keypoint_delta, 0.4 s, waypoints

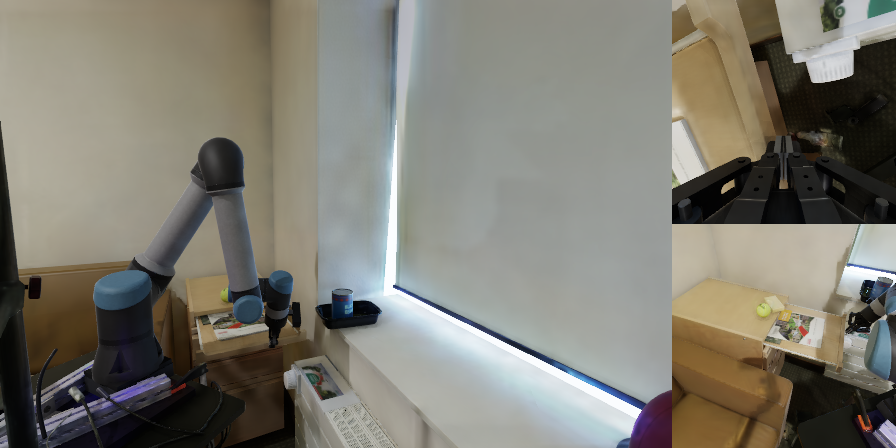R -221 565 1106, -19 91 38, 15 41 -90, 1. Camera 531, 0 13 99, 100 -1 0

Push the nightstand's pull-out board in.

R491501533501501497499498505
